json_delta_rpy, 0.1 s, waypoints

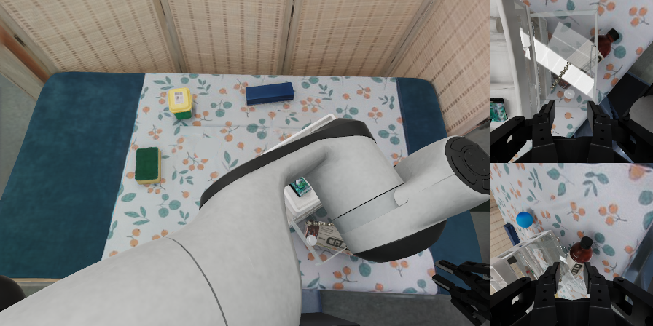R 178 -463 172, 58 47 -66, -76 4 -64, 30. L 283 -249 239, 2 10 -100, -88 -48 -6, 41. Camera 166 -37 845, 40 -1 -91, -4 -100 -1

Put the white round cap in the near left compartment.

{"right": {"position": {"x": -0.2, "y": -0.5, "z": 0.3}, "rotation": {"roll": -0.2, "pitch": 0.0, "yaw": -0.3}}, "left": {"position": {"x": -22.9, "y": 17.5, "z": -25.2}, "rotation": {"roll": -0.5, "pitch": -3.2, "yaw": 0.5}}}
